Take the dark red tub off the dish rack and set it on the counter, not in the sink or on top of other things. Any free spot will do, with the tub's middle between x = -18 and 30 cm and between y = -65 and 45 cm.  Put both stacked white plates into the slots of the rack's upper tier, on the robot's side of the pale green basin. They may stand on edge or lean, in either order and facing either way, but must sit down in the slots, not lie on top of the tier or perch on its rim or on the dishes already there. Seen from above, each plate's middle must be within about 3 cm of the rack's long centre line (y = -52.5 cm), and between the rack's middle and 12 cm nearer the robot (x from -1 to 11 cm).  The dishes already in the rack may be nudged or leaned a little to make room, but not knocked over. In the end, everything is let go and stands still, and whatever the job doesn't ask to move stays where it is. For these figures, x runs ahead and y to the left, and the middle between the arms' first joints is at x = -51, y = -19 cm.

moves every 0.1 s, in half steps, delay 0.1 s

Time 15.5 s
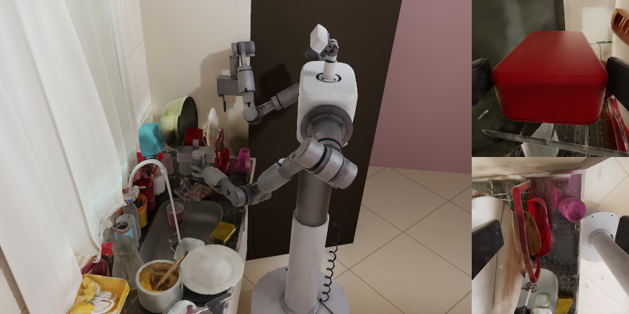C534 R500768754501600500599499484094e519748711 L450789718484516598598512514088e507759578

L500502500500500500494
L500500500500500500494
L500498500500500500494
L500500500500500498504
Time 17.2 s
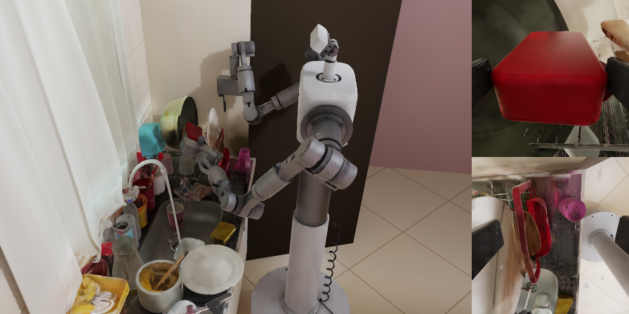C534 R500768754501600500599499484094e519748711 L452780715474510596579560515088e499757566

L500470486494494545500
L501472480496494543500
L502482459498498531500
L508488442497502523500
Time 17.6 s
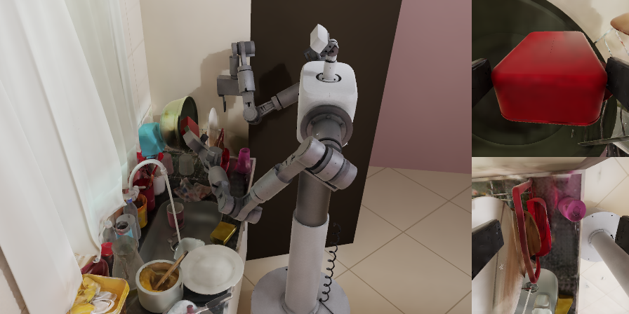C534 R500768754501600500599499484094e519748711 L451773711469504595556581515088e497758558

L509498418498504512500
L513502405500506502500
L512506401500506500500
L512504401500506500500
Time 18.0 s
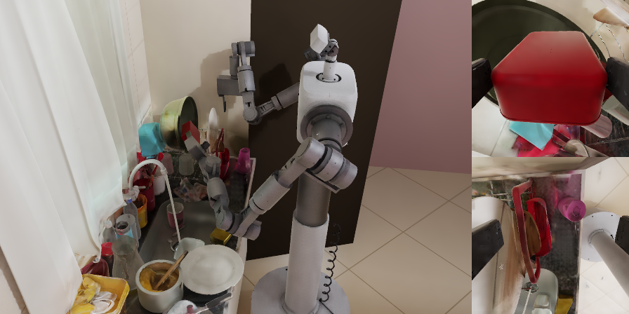C534 R500768754501600500599499484094e519748711 L454773693473502596552584513088e496761540

L512504401498506500500
L512506401498506500500
L518512415497510494500e510496414
L526520428496512486500
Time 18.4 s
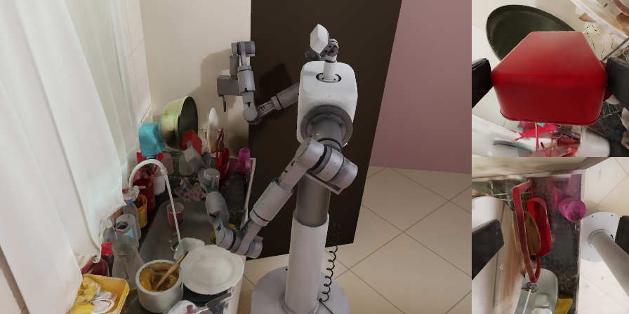C534 R500768754501600500599499484094e519748711 L457774673478504598555583509088e496760522

L536530453490516473500
L547540473487520462500e476462471
L551544489485522452500
L557552500481524448500
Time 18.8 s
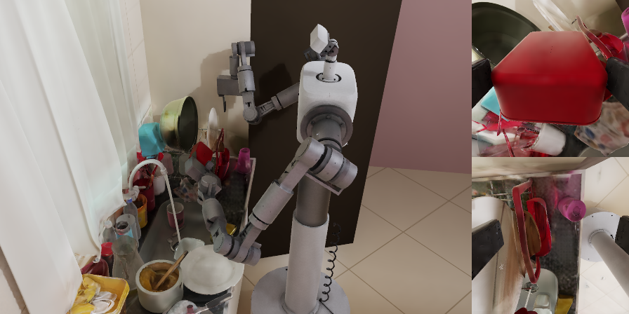C534 R500768754501600500599499484094e519748711 L467782666495515599577564494088e495757515

L557556506481524450500
L556554510485522450500e518532544
L555562515487514453500e538554551
L555570520490510459500
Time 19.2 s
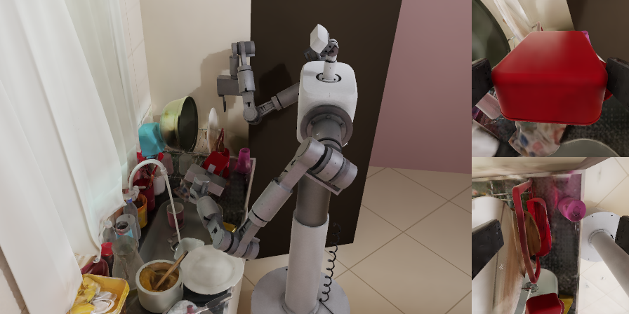C534 R500768754501600500599499484094e519748711 L478794668517525595592532476088e496760521

L550578527491504465500
L543582534492496469500
L538592543495486478500e583576557
L535600548496480484500e608586562
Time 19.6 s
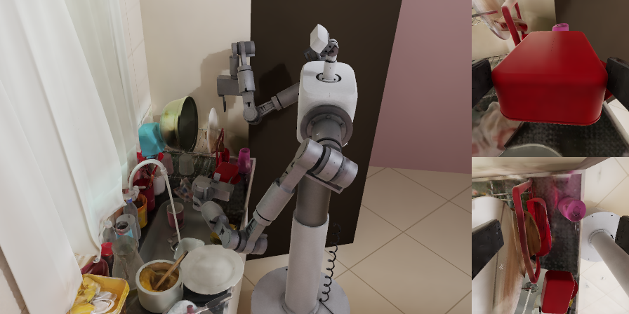C534 R500768754501600500599499484094e519748711 L487811675520526595597510477088e506770532

L535602548498480486500
L533596546498482488500
L519572534499488492500
L511554519501494496500e547520550
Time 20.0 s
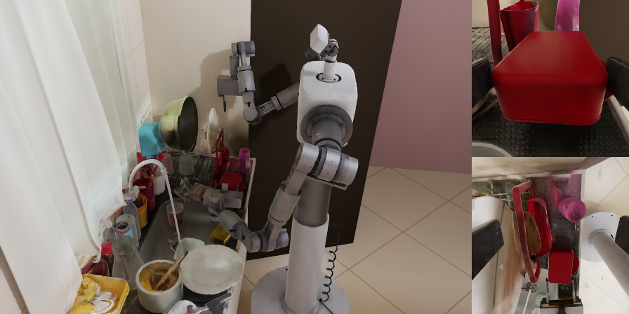C534 R500768754501600500599499484094e519748711 L493831683510527596599502489088e522781544

L505540509e536512539
L503528508
L501520504
L500514502
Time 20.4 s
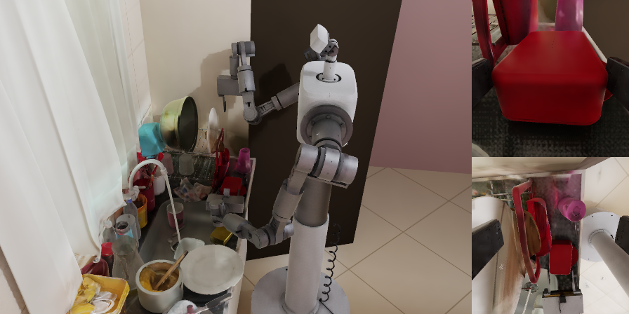C534 R500768754501600500599499484094e519748711 L493838684509526596600501490088e527783550

L500506502
hold
hold
hold
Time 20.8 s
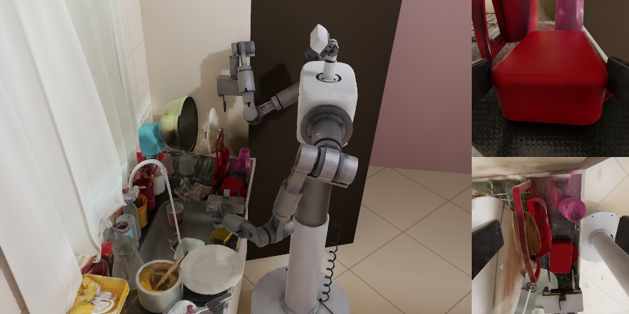C534 R500768754501600500599499484094e519748711 L493839685509525596600501490088e528783552

L500500500500500500514
L500500500500500500506
hold
hold
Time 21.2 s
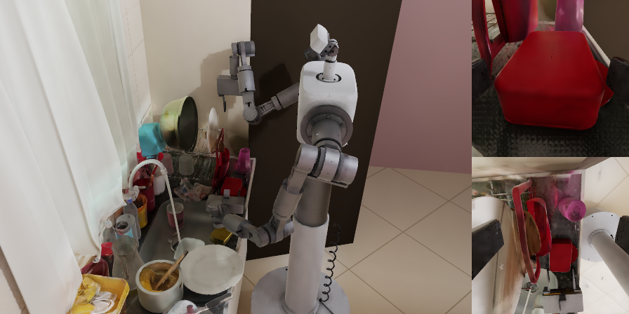C534 R500768754501600500599499484094e519748711 L493839685509525596600501490094e528783552

hold
hold
L499494492
L498488486
L499478476
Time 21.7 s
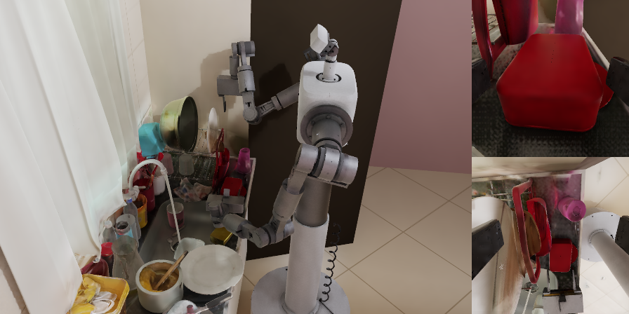C534 R500768754501600500599499484094e519748711 L493837684509525596600501490094e527783548

L498470468
L505468449501494496500
L511464434503488492500
L530472411506476483494
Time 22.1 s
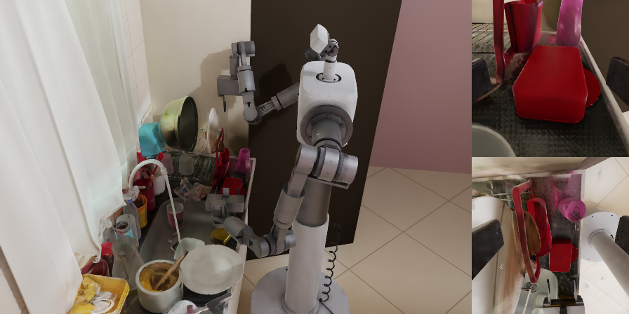C534 R500768754501600500599499484094e519748711 L493829674506523597600497495094e532785533

L544478395509464475494
L553484388508462471488e634520376
L551482388508462471488e638508390
L553480391510460470488
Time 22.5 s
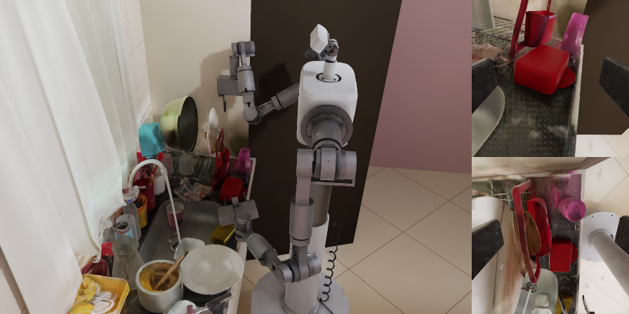C534 R500768754501600500599499484094e519748711 L502823652483517597595476521079e552788509

L553482390510460470488
L551484390510462470488
L549488390512462470490e693470465
L545496391516462468488
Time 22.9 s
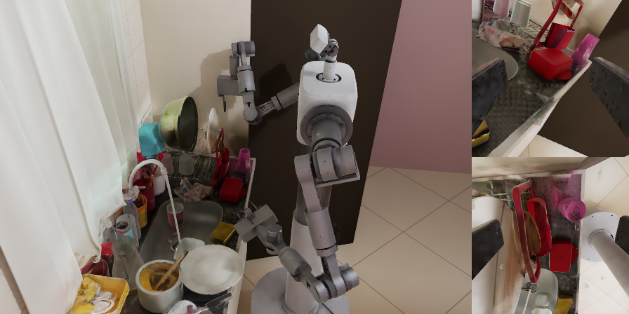C534 R500768754501600500599499484094e519748711 L511819629459516590578455544062e585783497

L545502391520460467489e752444584
L535510392526458468493e707434608
L531514393528458470500
L521522392534458471500
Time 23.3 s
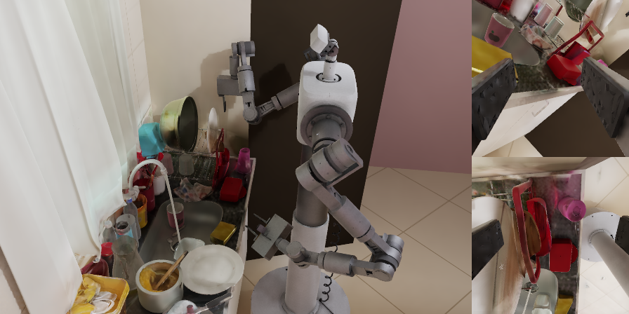C534 R500768754501600500599499484094e519748711 L518821606438513577551432553051e626773513

L517530393537458475500
L513538391539458474500
L509542392541458476500
L507544390541458478500
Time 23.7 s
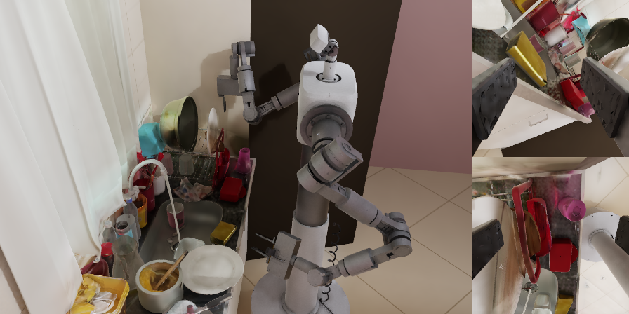C534 R500768754501600500599499484094e519748711 L522829583419508558522412542050e638766529

L505544390541458478500
L499542389540456482494
L494540388538454487494
L490530402533458493488
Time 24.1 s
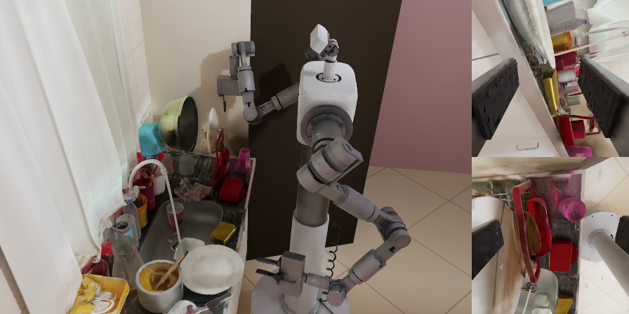C534 R500768754501600500599499484094e519748711 L523838560405506532499401516045e638767538

L488524417526464498489e473518554
L489516439518474499491e475514550
L490512457512480498494
L495506478506490499500
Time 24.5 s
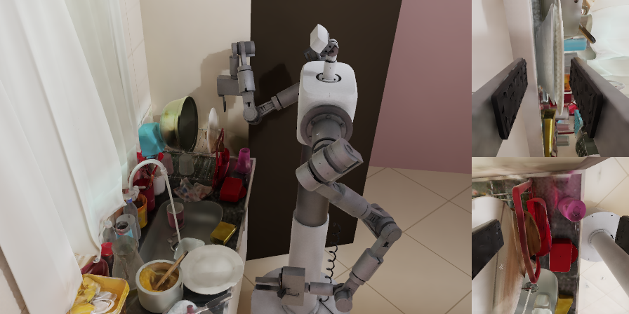C534 R500768754501600500599499484094e519748711 L521842546401505512495400501031e634769546

L499502494
hold
hold
hold
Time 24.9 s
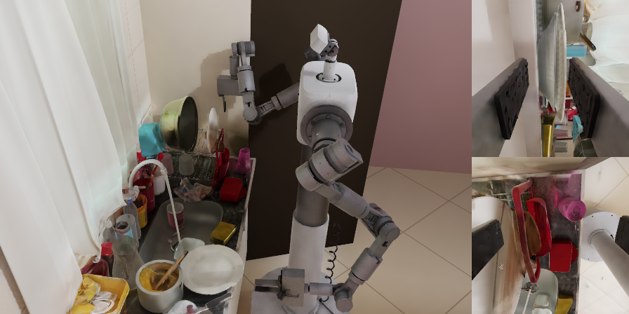C534 R500768754501600500599499484094e519748711 L521842545401505511495400500031e634769547

L493494509499502496500
L486492518499502494500
L476486530498504488493
L473484538498506484493
L468480545497508482491
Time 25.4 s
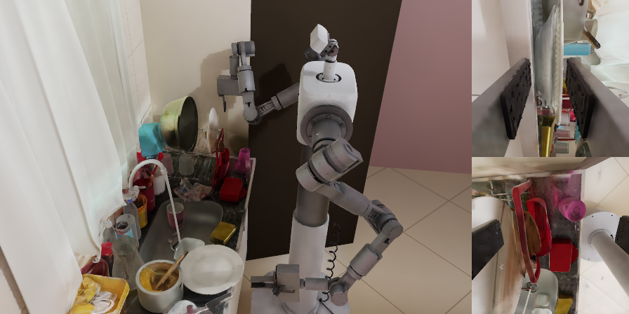C534 R500768754501600500599499484094e519748711 L515839550402512513488401501025e637766548

L460482548497508480493
L462492532496504488500
L466504515
L469508506
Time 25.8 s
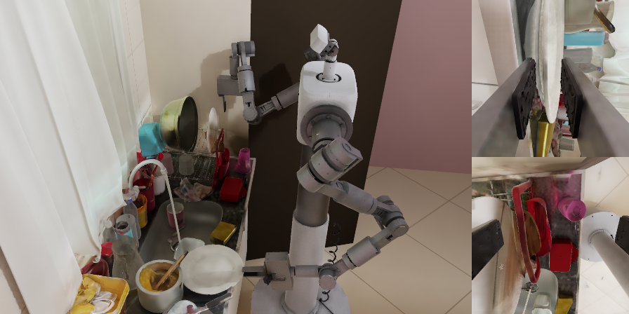C534 R500768754501600500599499484094e519748711 L508838557404521516479402503018e639765547

L472504504e485516482
L480504503e489512481
L486504502
L492502501
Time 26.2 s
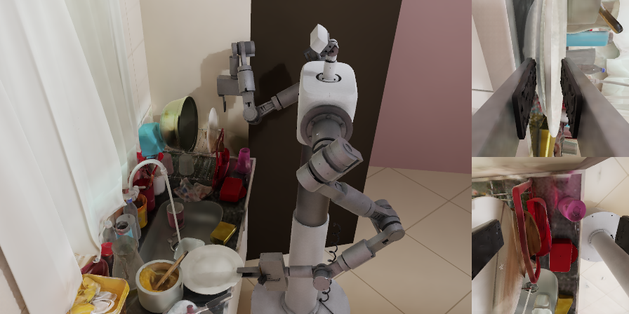C534 R500768754501600500599499484094e519748711 L503839558404521516479402503018e637767545

hold
L500500500500500500482
L500500500500500500482
hold
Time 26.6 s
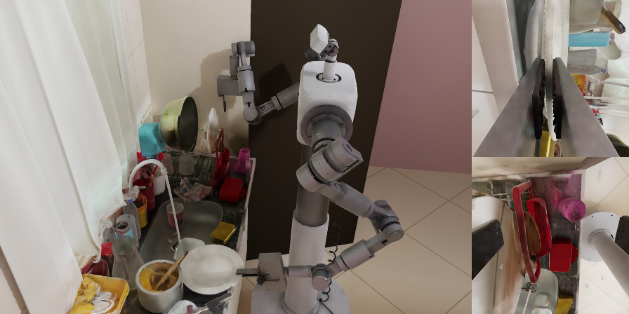C534 R500768754501600500599499484094e519748711 L503840558404522516479402504004e636768545

hold
hold
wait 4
L502492502
L504484501
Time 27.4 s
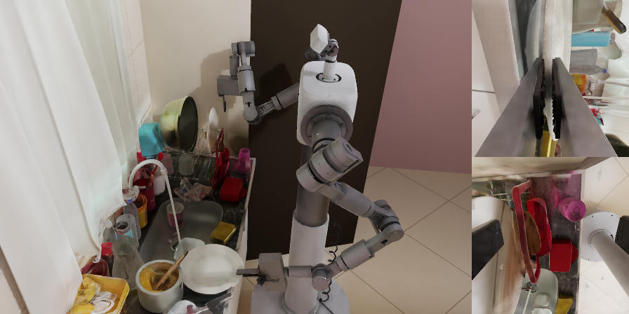C534 R500768754501600500599499484094e519748711 L503839558404522516478402504004e637767545

L506474501
L506466503
L508454517500508502497
L510448529500516502497
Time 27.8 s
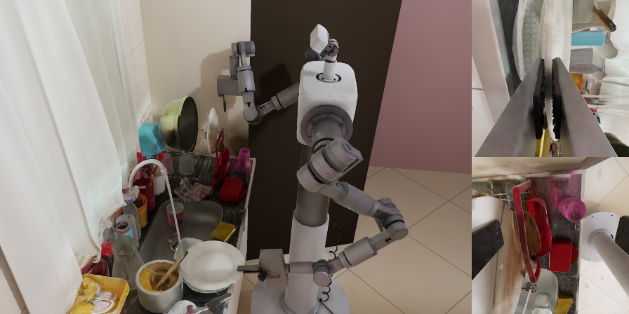C534 R500768754501600500599499484094e519748711 L505832559404522518479402505004e639765539

L507448564496536503497
L499450595495554505497
L478458604493562507497
L460464603493564507497
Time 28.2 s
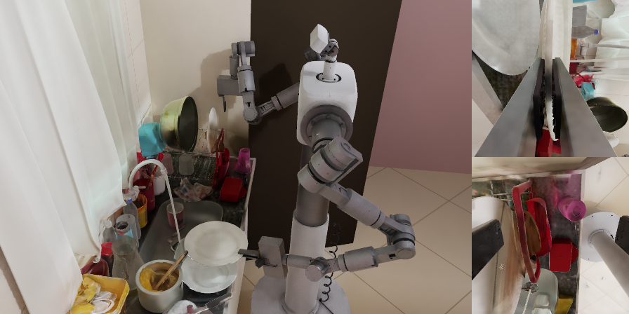C534 R500768754501600500599499484094e519748711 L504823576415521548484402513004e629767512

L444466601491564509497
L435468598491564509497
L432466594490562512497
L430462591490560516497
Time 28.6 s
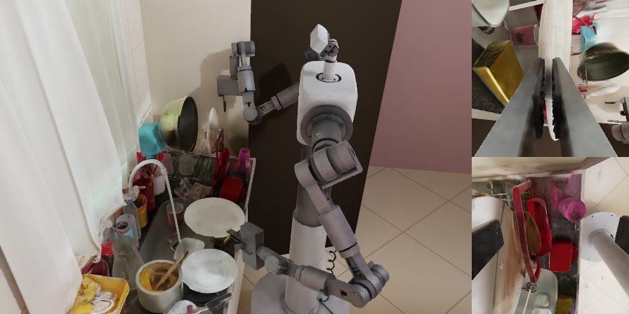C534 R500768754501600500599499484094e519748711 L492817598444520581498403523004e583772479

L433450586489556520497
L436440580488554526497
L442428575487550534497
L445418570485546538497
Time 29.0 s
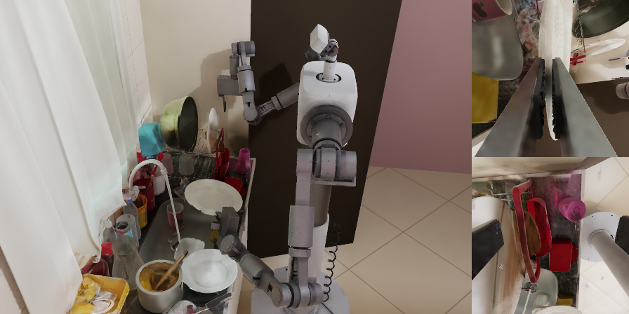C534 R500768754501600500599499484094e519748711 L481806616477522595525407527004e530760473

L450408564486542544497
L452400559487540550497e377412544
L453400557485536549497e415442544
L457406556481532551497
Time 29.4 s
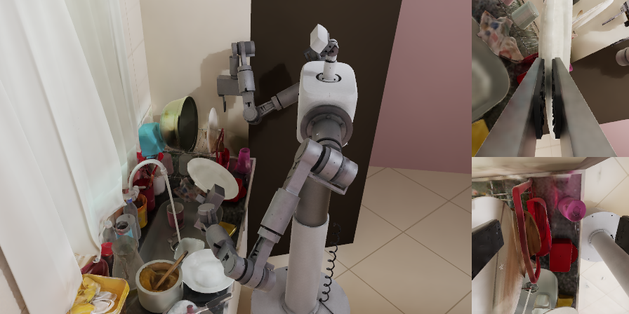C534 R500768754501600500599499484094e519748711 L472788628498528596559423524004e501743482

L455406555479528551497
L451404551480524547497
L450408549480518545497e442454561
L450408549478514544497e445454568
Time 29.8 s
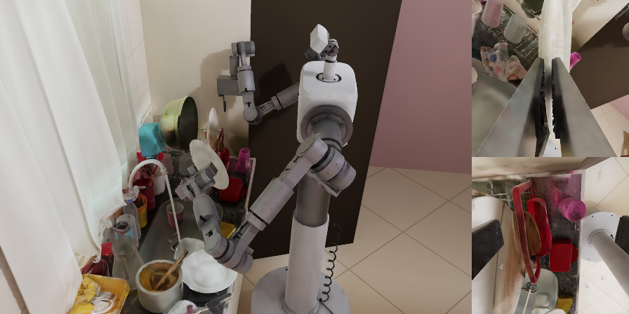C534 R500768754501600500599499484094e519748711 L463770639503544590585451521004e488732493

L452410547478512544497
L452408547478512544497
L455418551479512539497e458458589
L459426556483512535497e467478598
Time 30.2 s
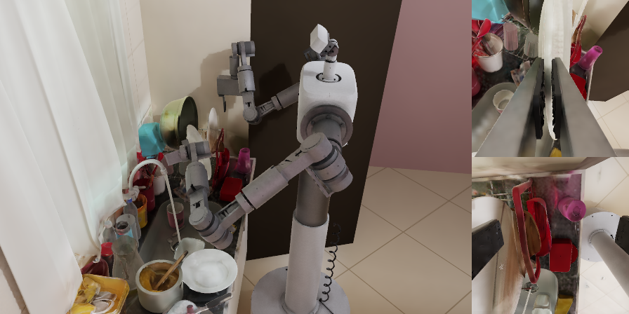C534 R500768754501600500599499484094e519748711 L453752648496558581597482518004e477721509

L471444567489510524497
L476460574494510517497
L485476581498510512497e494520602
L490486586501510506497e505544610
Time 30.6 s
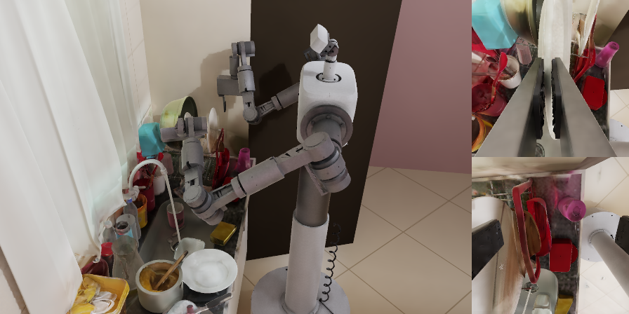C534 R500768754501600500599499484094e519748711 L447744662492563577599498511004e473717528

L494492590503510504497
L494494588501510504497
L491490576503508504497e515518595
L495490565502506502497e523530590
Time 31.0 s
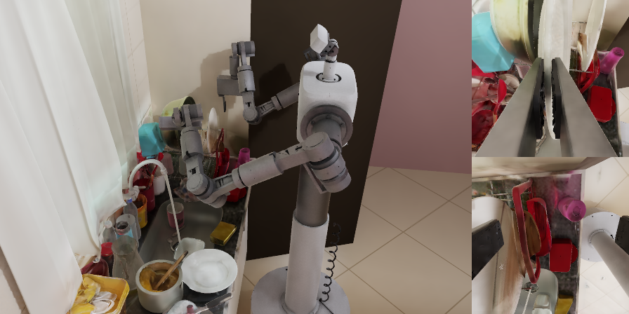C534 R500768754501600500599499484094e519748711 L445743679496563578600501504004e474721547

L499494551502504502497
L501498536
L499496518
L501496506e506508513
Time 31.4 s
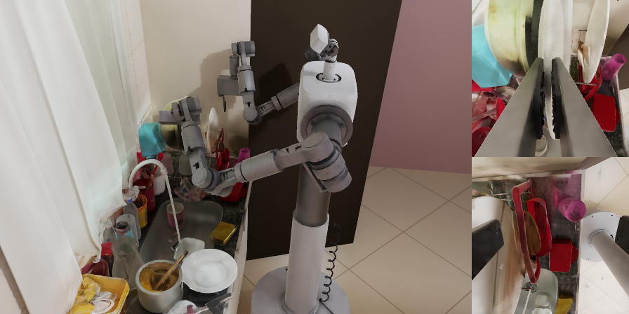C534 R500768754501600500599499484094e519748711 L444744686497562578600502503004e477723557

L498496502e505508509
L501498504
hold
hold
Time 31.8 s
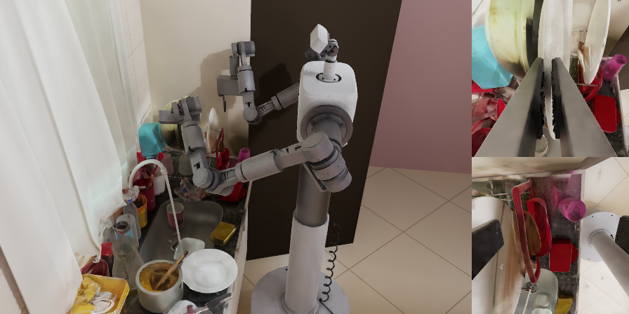C534 R500768754501600500599499484094e519748711 L444744686496562578600502503004e477725559

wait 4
L501502510502502502497
L505504520503502506497
L507510533505500509497
L508512543508500511497
L510516557510500513497e528540541
